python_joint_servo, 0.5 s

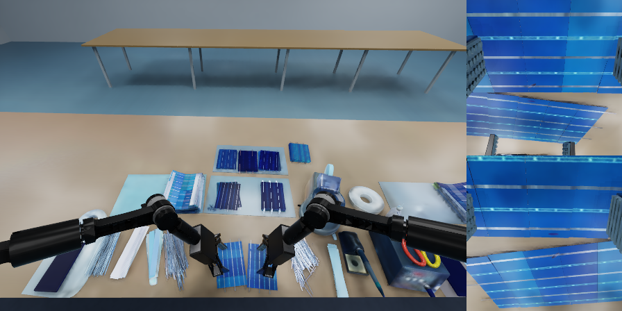R joints -37 57 -82 73 50 145, 401 -103 30, 3 34 -94, -100 10 0, 74. L joints 35 66 -75 104 -47 35, 405 29 34, 4 -42 -90, 99 11 0, 73. Torso joints 351. Base. Camera 107 -2 839, 74 0 -68, 0 -100 0
right.servo_j([-0.638, 0.997, -1.435, 1.271, 0.879, 2.524])
right.gripper.move(0.074)
left.servo_j([0.617, 1.156, -1.316, 1.812, -0.824, 0.608])
left.gripper.move(0.073)
torso.move(0.351)
base.move(0.000, 0.000, 0.000)

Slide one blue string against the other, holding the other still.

right.servo_j([-0.653, 1.019, -1.405, 1.265, 0.867, 2.516])
right.gripper.move(0.076)
left.servo_j([0.633, 1.186, -1.274, 1.816, -0.811, 0.621])
left.gripper.move(0.076)
